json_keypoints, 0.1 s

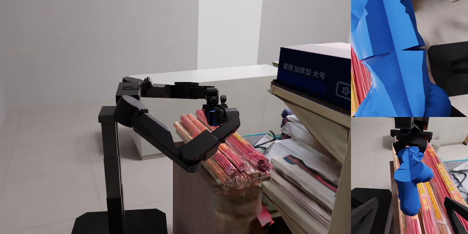R 568 -95 -63, -7 88 -47, 100 7 -1, 99. L 555 35 -124, -8 -60 -80, -99 13 0, 39. Base. Camera 206 -1620 516, 8 94 -34, 100 -9 0
{"right": {"points": [577.0, -200.8, -7.1, 509.1, -99.4, -62.4, 627.7, -90.6, -63.8]}, "left": {"points": [564.7, 106.7, -28.1, 525.9, 38.6, -123.6, 584.1, 30.7, -123.5]}, "base": [0.0, 0.0, 0.000]}

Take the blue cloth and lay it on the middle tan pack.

{"right": {"points": [580.3, -193.5, -9.1, 514.4, -91.2, -65.1, 633.2, -84.4, -66.0]}, "left": {"points": [564.9, 106.6, -28.2, 545.1, 35.9, -123.6, 565.0, 33.2, -123.6]}, "base": [0.0, 0.0, 0.002]}
